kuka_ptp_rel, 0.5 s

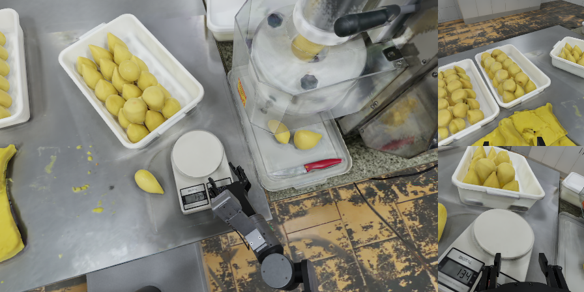R joints -60 23 32 -115 16 -12 26, 292 -368 100, 90 23 -38, 35 -90 28, 55. L joints 25 41 -57 -120 -17 55 -67, 366 432 293, 77 -29 -56, -37 -93 -3, 70. Camera 127 -323 775, 34 -7 -94, -22 -98 0

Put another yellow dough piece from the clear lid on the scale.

R: PTP_REL {A1 8.87, A2 12.10, A3 5.92, A4 24.73, A5 7.30, A6 -9.12, A7 12.96}
R: GRIP(54.5)
